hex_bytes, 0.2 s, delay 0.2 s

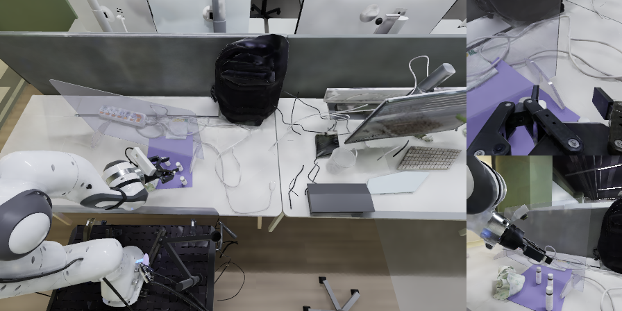R -292 935 418, 61 54 58, 68 2 -73, 71. Camera 1106, -1 90 44, 100 1 0

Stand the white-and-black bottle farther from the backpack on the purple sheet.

7FC8037FD8007F880D33E
